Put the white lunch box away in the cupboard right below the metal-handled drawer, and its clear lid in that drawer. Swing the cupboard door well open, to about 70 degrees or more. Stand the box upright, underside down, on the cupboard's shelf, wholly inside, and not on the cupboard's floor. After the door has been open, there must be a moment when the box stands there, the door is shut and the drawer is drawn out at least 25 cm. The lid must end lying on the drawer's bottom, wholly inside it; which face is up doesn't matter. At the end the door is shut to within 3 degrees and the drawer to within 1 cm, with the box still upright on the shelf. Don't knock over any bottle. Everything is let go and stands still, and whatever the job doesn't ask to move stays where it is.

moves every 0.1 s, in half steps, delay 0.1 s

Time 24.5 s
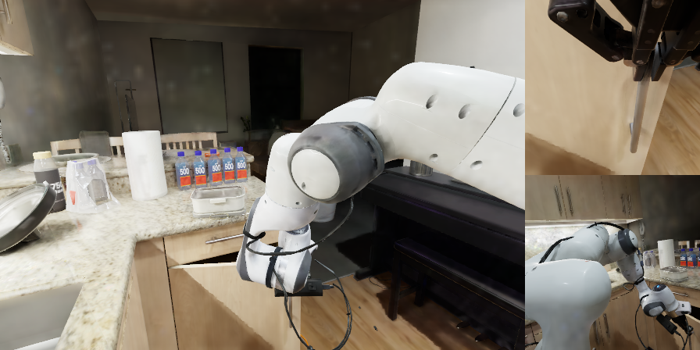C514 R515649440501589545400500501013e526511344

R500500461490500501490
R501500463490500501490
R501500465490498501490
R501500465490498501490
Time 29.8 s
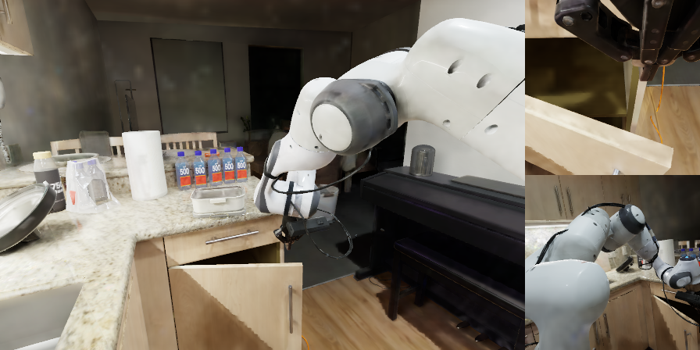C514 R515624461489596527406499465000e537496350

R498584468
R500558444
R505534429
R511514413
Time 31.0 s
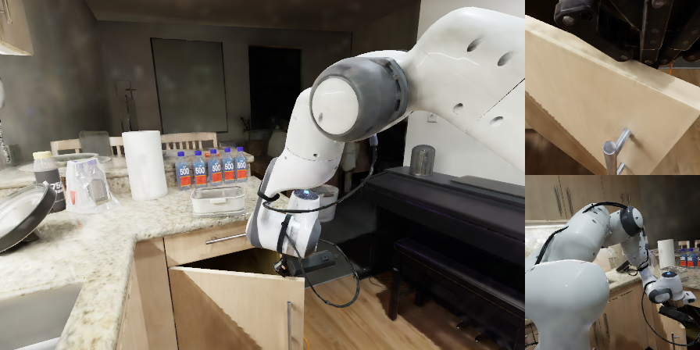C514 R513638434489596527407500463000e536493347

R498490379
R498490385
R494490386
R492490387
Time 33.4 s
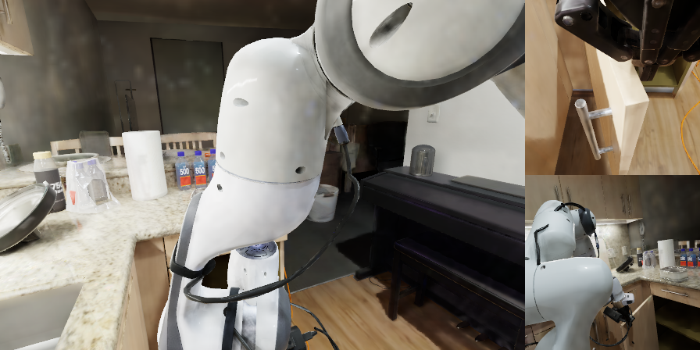C514 R480635366488596526408499462000e520483305

R502508483497504497500
R502508483497504497500
R500508485497504497500
R500508485497504497500
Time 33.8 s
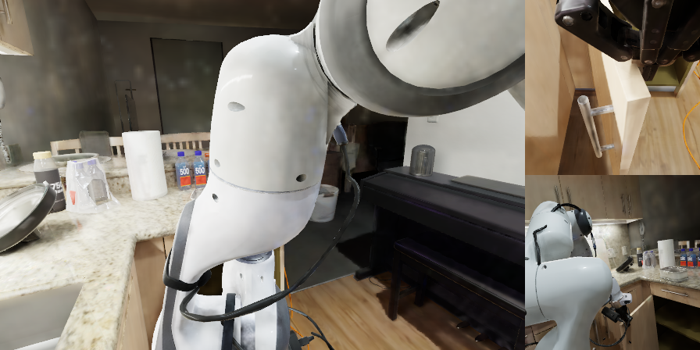C514 R478636363488596526408499462000e519484302

R503508489499504496500
R506508492499504496500
R509508496499506496500
R512508499497506497500
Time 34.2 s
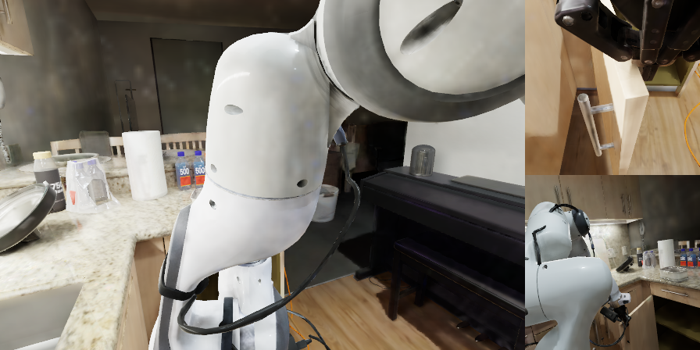C514 R477636362488596526408499462000e518484300

R512508499497506497500
R512506499
R510504498
R505500497
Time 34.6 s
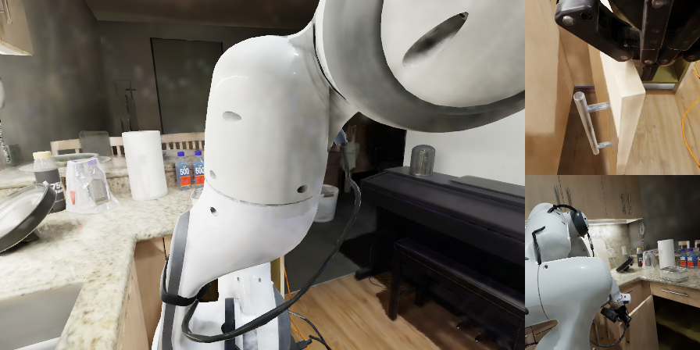C514 R478636362490596525407500463000e518485298

hold
hold
hold
hold
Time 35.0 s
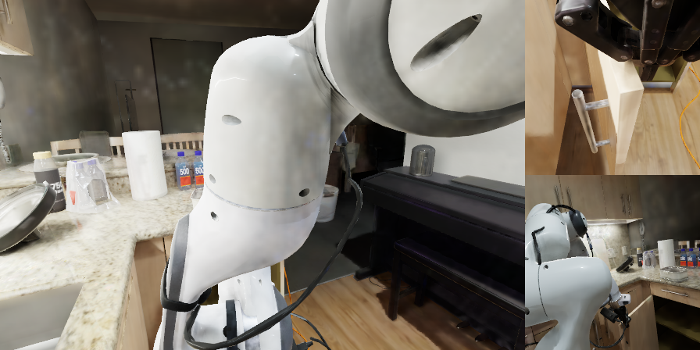C514 R479637362490596526407500464000e518485297

hold
R510484524
R521470548
R529456567
R527456559
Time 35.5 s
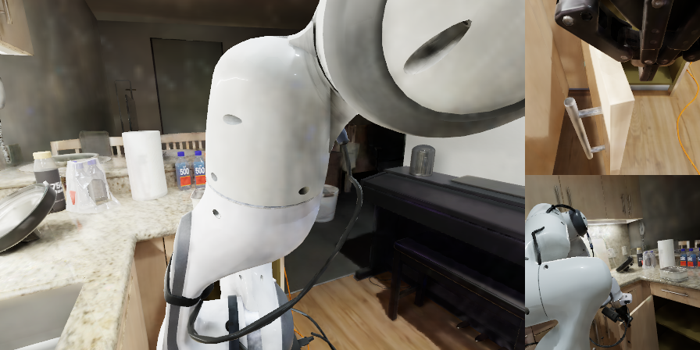C514 R480635366491596527406501465000e518484298

R531434573495498503500
R532416587495498503500
R534394601493500504540
R533380607491502506540
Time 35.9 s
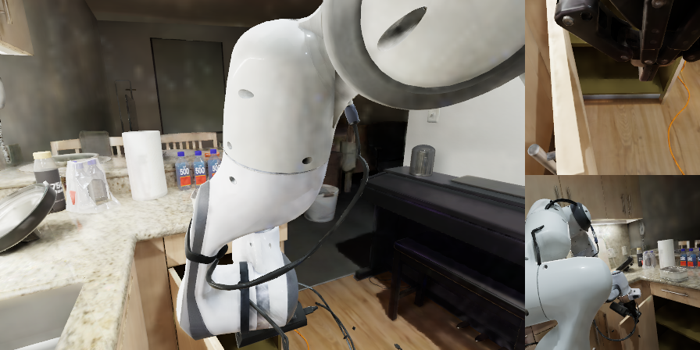C514 R485628379492596527406502467002e521480302

R531374604492504508540
R527374596492508510540
R523376591492508510540
R521378590492510508540
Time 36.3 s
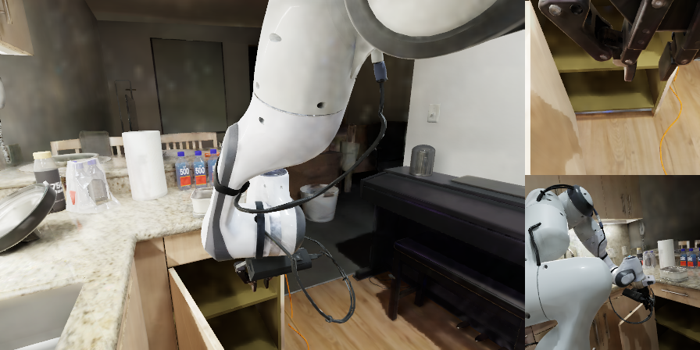C514 R491610398491596525405499470034e529471306

R515378593492510508540
R509378599494510510540e551460530
R506378604494510510532e548468535
R507380608494510510523
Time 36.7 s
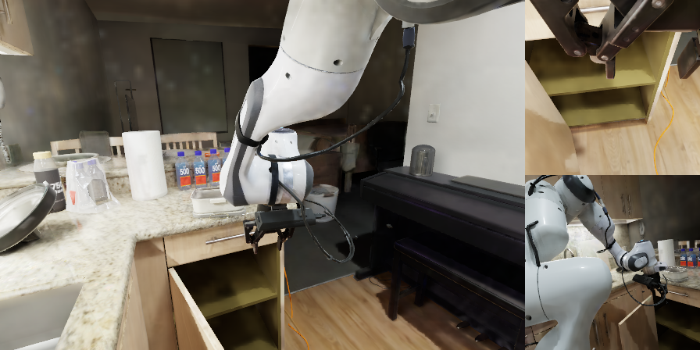C514 R496593413490597523403496476069e535465309

R505380616494510510514
R502380621495510512506
R489384627495510512500
R478390632494512510500
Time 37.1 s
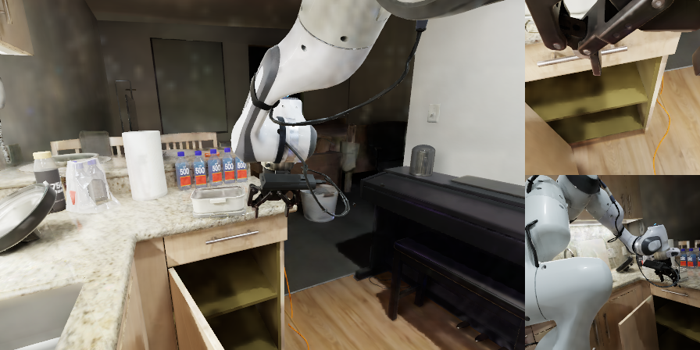C514 R499576429488597521402491482088e540462315

R463410621496510507500
R453434615497510505500
R448462596499506502500
R434484591498506500500
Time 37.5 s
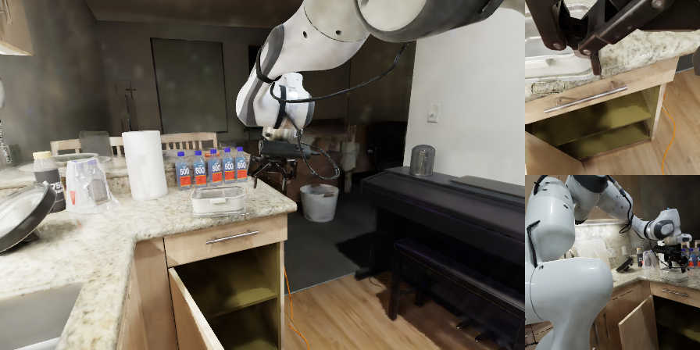C514 R498561444484597518402486489088e541465322

R424492590499506502500
R431498577499506502500
R427498578497506505500
R427500577498506507500
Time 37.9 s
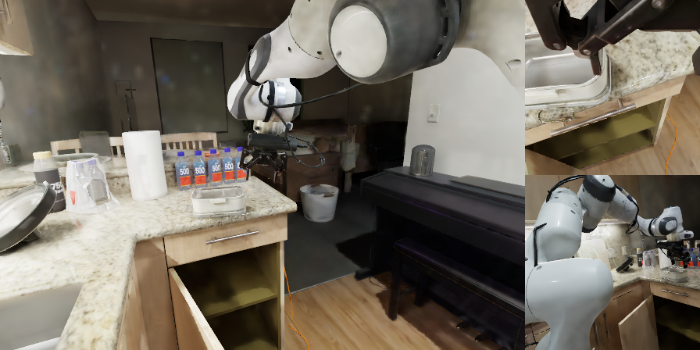C514 R491558454485597518401486493088e538472330

R434498566498504507500
R437500561500502506500
R440502555498502507500
R443500550498502507500
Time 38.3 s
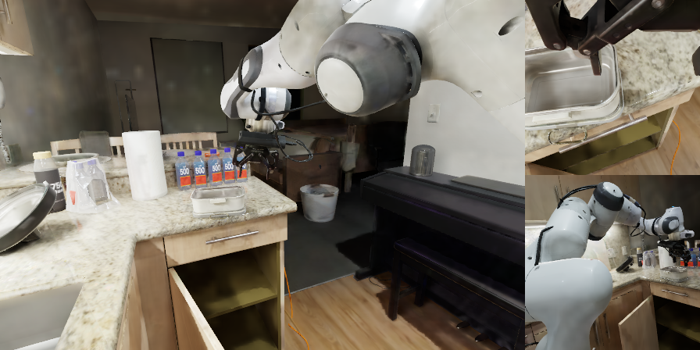C514 R485557461485597517401486497088e536480337

R447500544498500507500
R453502541500500506500
R457502536500500508500
R459502533500500508500
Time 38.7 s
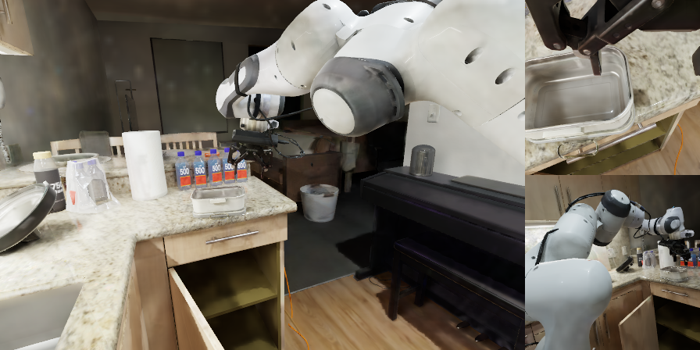C514 R481557465485597517401486499088e536486342

R462502528498498509500
R462500528498498509500
R464500528498498509500
R467500525498498509500
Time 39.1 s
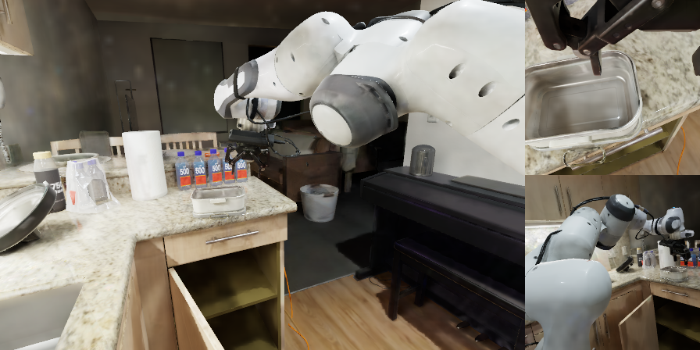C514 R479557468485597517401485500088e536490346

R472502520500498508500
R475502515500498508500
R476502510500498508500
R478500510498498509500
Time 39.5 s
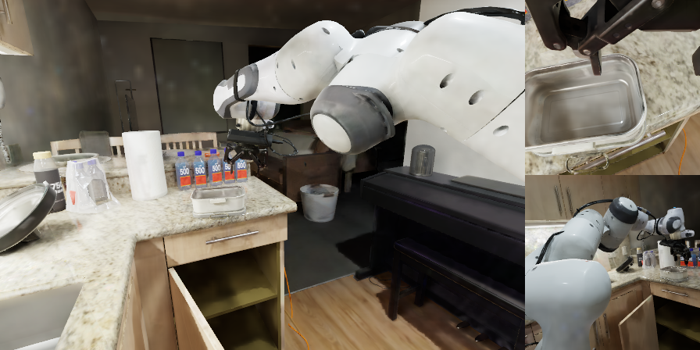C514 R478557469485597517401485500088e537492348

R478500510498498509500
R482500511500498506500
R487500507
R493500504
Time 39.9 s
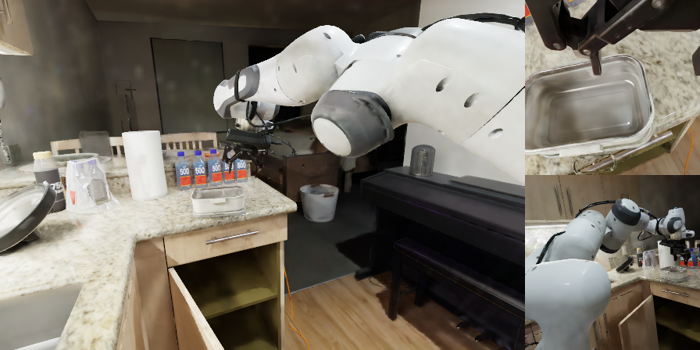C514 R476557470482597517402482500088e537494349

R494498500
R498498499
hold
hold
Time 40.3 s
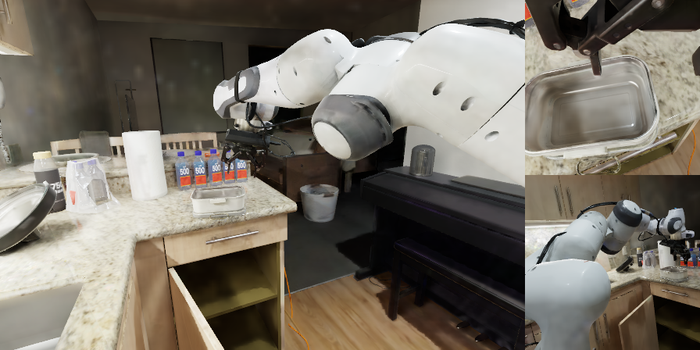C514 R475557470482597517402481499088e537495350

hold
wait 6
R508522483498502499461
R513542472495504497461
R518552465493506498464
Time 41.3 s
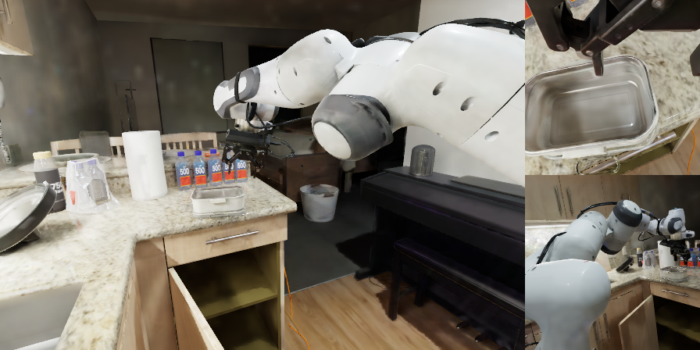C514 R475558470482597516402482500080e537495350

R512550468496506499473
R508540475498506500483
R506530482500504502492
R505516486
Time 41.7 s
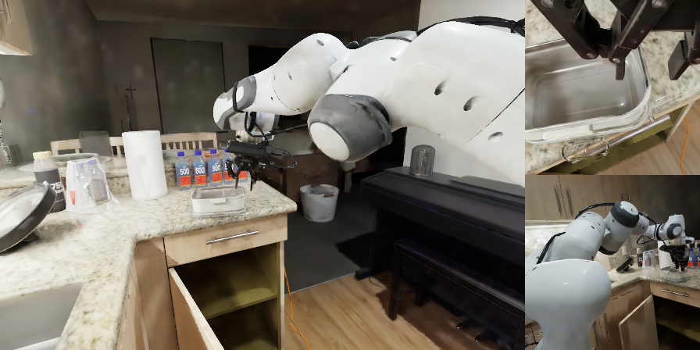C514 R477567466484598513401484503048e535495348

R502512491
R500508494
R499508494
R499512496
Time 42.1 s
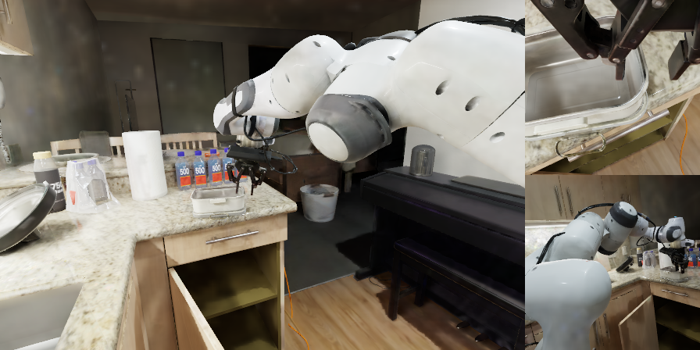C514 R477570466485598512401484504048e534495347

R497514497
R498514499
R496510499
R496504499
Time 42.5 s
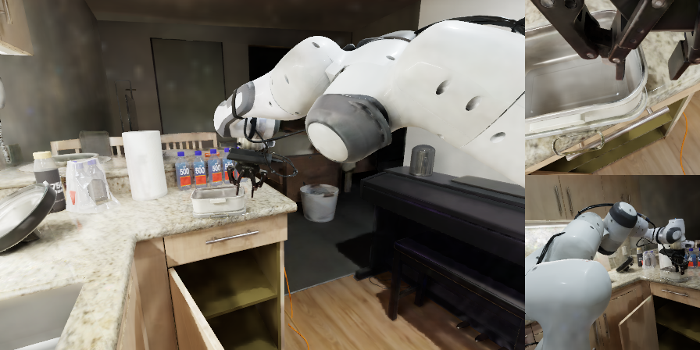C514 R478572465484598512401484505048e534495347

R496502501
R496500501
R496500501
hold
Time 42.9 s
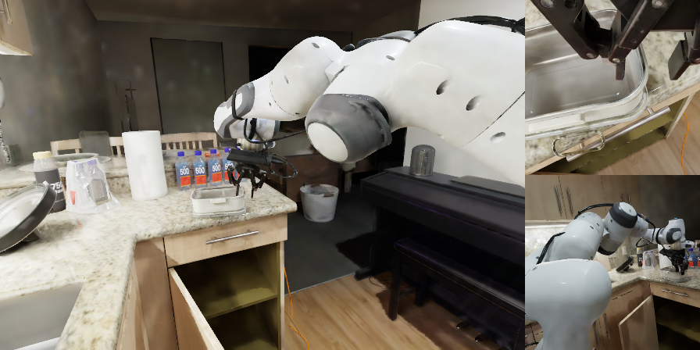C514 R477573466484598513401483505048e534495347

hold
R501498498
R503494497
R503494497
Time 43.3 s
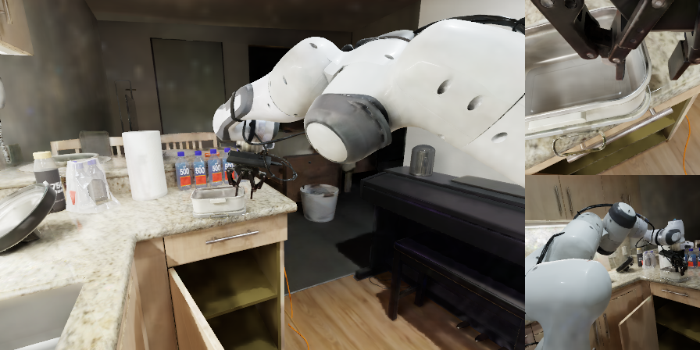C514 R477574466484598514401483504048e534495346

R501494498
hold
hold
hold
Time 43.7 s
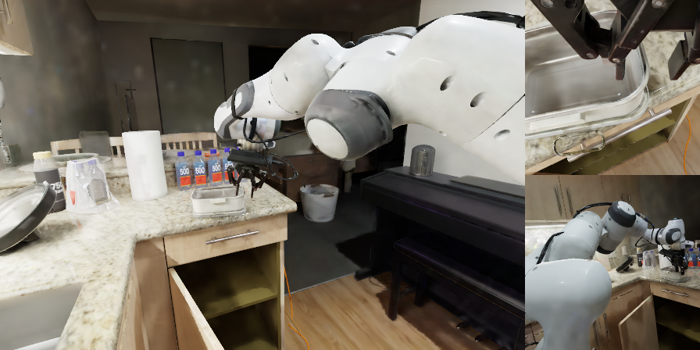C514 R477572465483598514402483503048e534494346

hold
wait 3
R500502502500500500460
R500502502500500500460
R500502502500500500460
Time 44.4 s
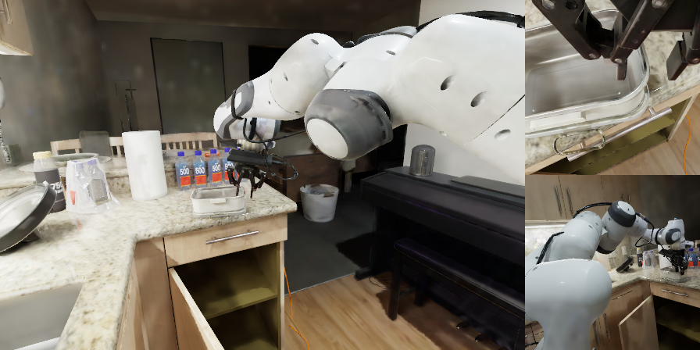C514 R477573465483598514402483503040e534494346

R500502502500500500465
R500502502500500500474
R500502502500500500483
R500500502500500500493
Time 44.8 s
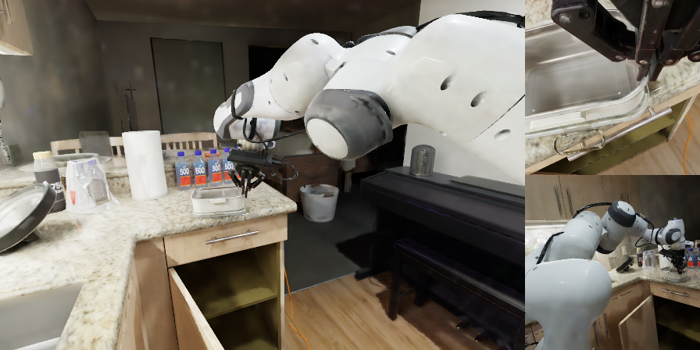C514 R477573465483598514402483503007e534494346

R499500502500500500495
R499500502500500500495
R499500502500500500495
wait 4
R500480500
R500460500
R505430486
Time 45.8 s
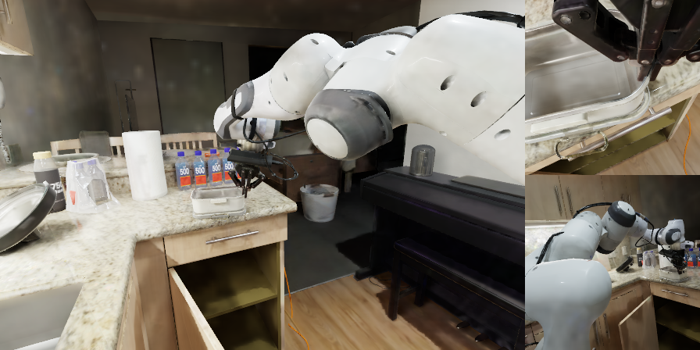C514 R477573465483598514402483503005e534493346

R512404472
R513414472
R515436471
R516466475
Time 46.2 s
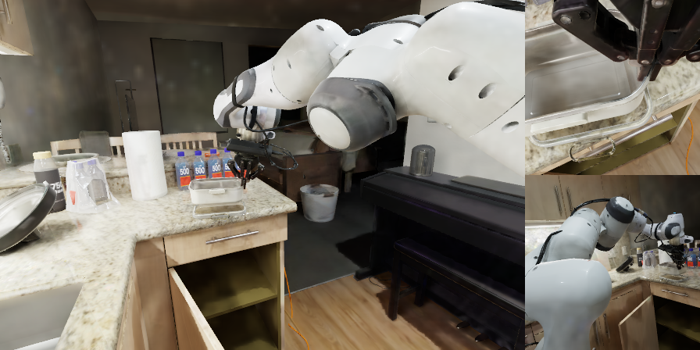C514 R476563465481597515402481502005e535490345

R517488479499502494495
R516494481499502494495
R514492484499502494495
R511488487
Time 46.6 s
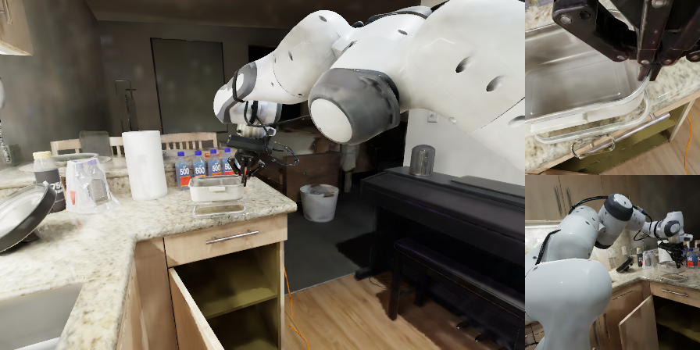C514 R477562463482597514402482502005e535488343

R508486490
R504490493
R503494497
hold
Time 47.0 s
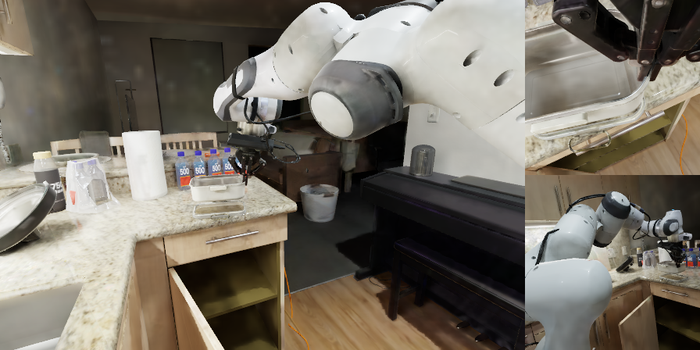C514 R478560462483598514401483502005e535486342

hold
R497504503
R497504503
R497502503
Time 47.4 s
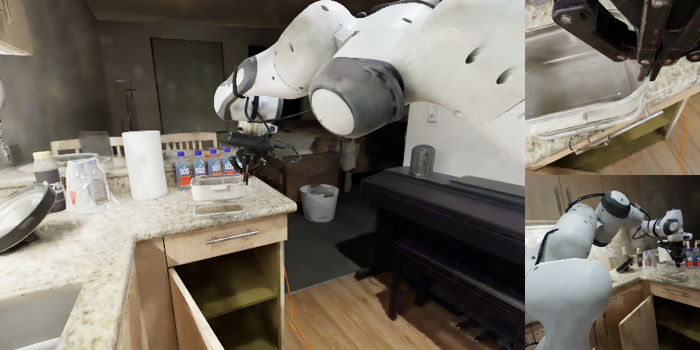C514 R479560461483598513402483503005e535486342

R497502503
R497502503
R497502503
R497502505
R497502505
R497502505
R497502505
R497502505
R497502505
R499500504
R499500504
R501500504
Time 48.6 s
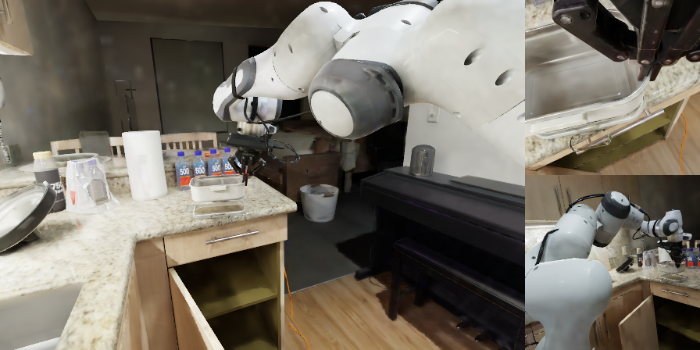C514 R478560461484598513401483503005e535486342

R501498504
hold
hold
hold
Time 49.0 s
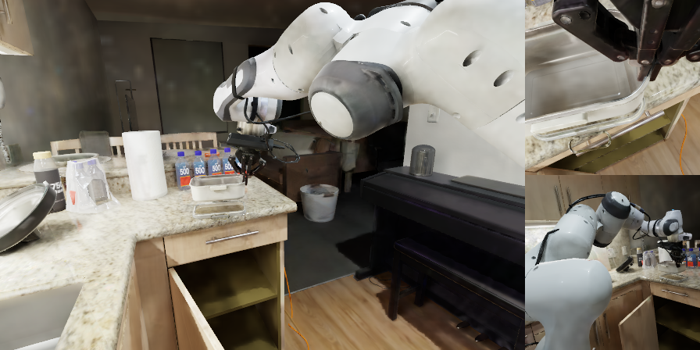C514 R478560462484598514402483503005e535486342

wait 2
R522500482500504500495
R547498465500506500495
R571496447498508500495
R586490431498510500495
R573486430499506502495
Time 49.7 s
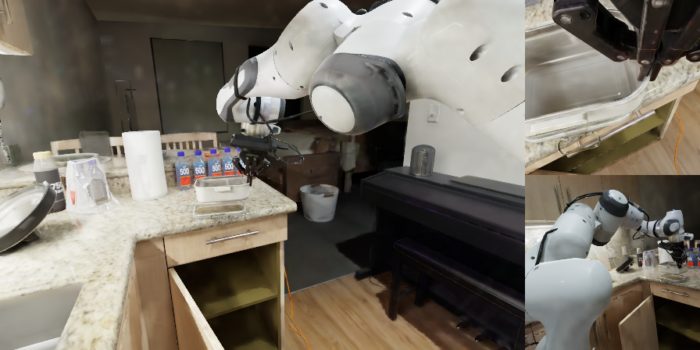C514 R484561461486598514401485507005e535483339

R575486421499506504495
R580490418497504505495
R580494418497504505495
R585496414497504505495
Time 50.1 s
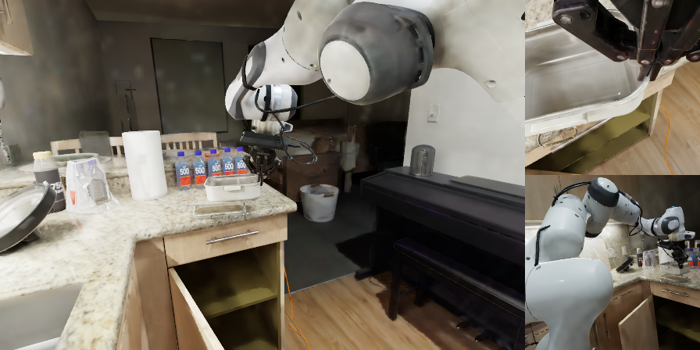C514 R493559455487598515402485513005e536475332

R589496411497502505495
R590498409497502505495
R591504404498504507495
R588512401498504507495e587412437
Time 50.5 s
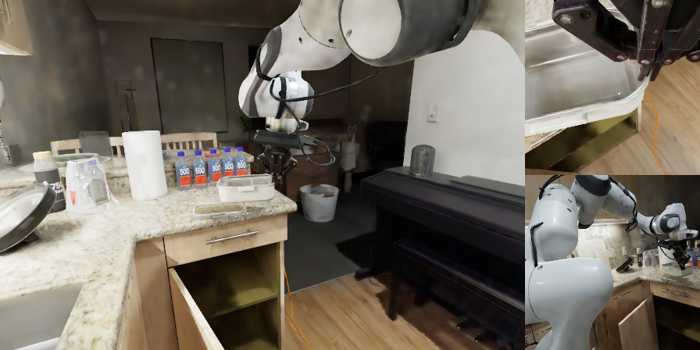C514 R505557447489598515403486518005e541466324

R587518397498506507495e596414440
R562518412496504507495
R550536413496508509495
R541554417496512509495
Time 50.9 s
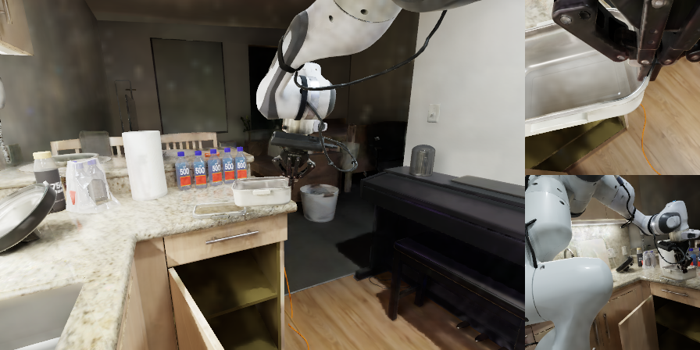C514 R516558439490598515403487521005e548458318

R545574418498516507495
R536562429497512505495
R523572438497514505495
R511578446500514506495
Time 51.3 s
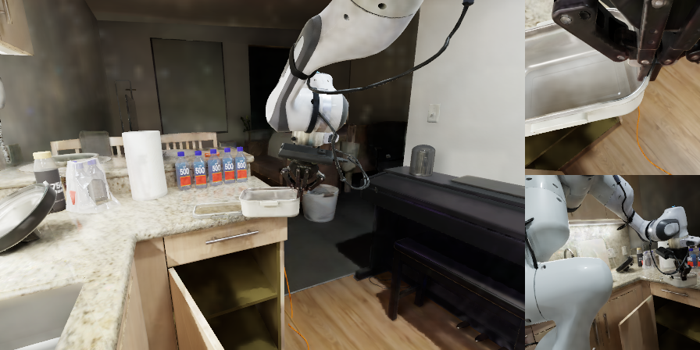C514 R522567432491598515405487528005e551456316

R504592450500518508495
R504580460500514506495
R508588465500516502495
R508592473502516501495
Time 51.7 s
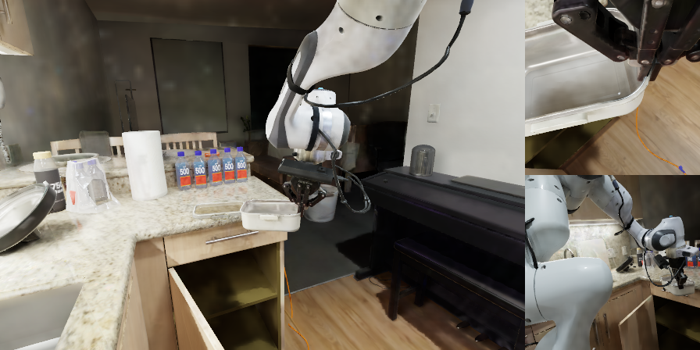C514 R521577427489598515407485535005e549457316

R508602473502518501495
R511586477502514500495
R512588481502516500495
R510588483502516500495
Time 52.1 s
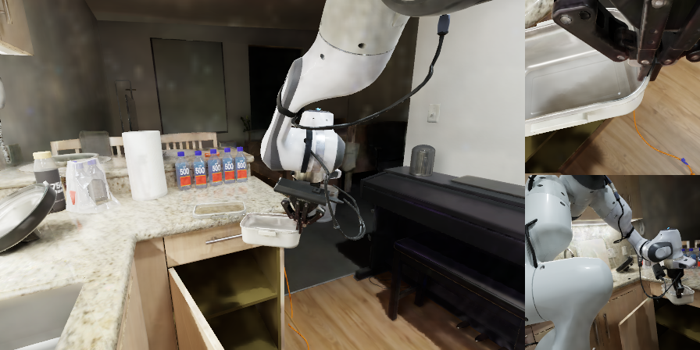C514 R520589424490598515411484542005e543461318

R508596482502518500495
R509578487504514499495
R506580492504514499495e469538524
R501584498506516499495e468544529
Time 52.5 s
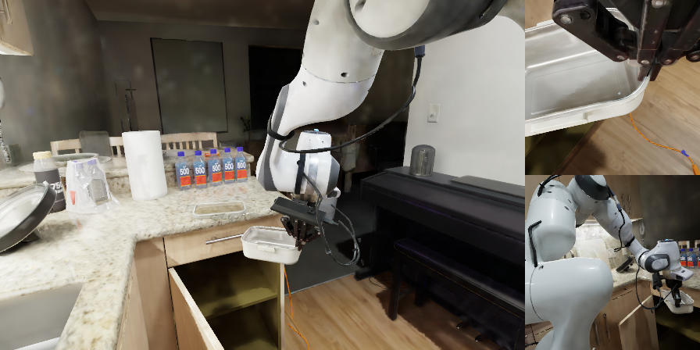C514 R519601422491598515414484549005e538467321

R500592498504520499495
R504574499504516499495
R502578501503516497495
R497582505505518497495
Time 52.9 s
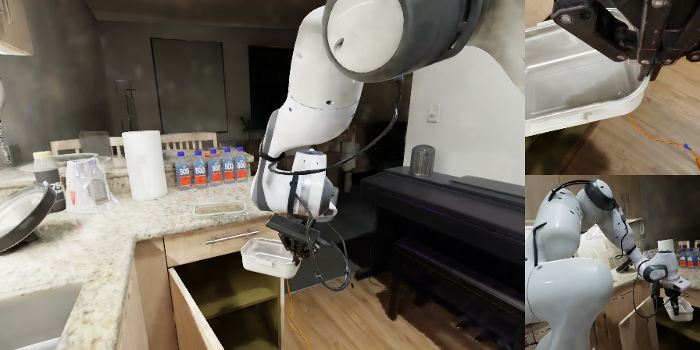C514 R517613421491598515418484555005e533474325

R494590508506520499495
R498574509505518497495
R499578511505518497495
R496580516507518496495
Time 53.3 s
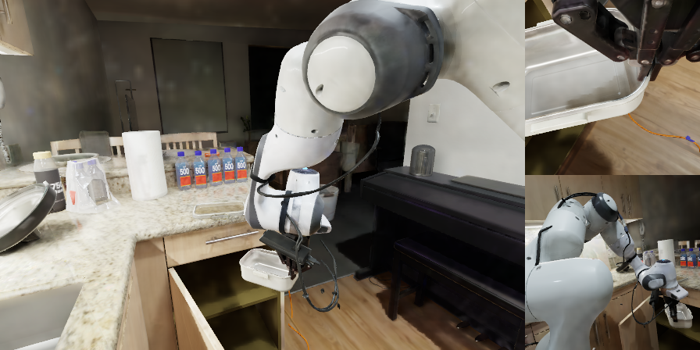C514 R514625421493599515423485562005e528483329

R490586519508520498495
R496570517507516496495
R497574519507518496495
R493578522507520496495
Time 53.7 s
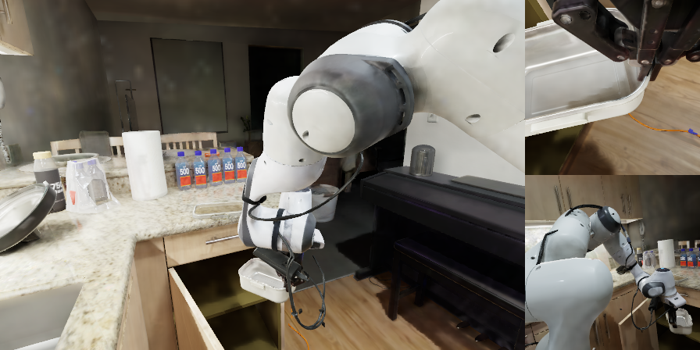C514 R511636422494599516428485568005e524493331

R487586524508520498495
R493570522508516498495e484570517
R493572529508516498495
R490574535508518500495
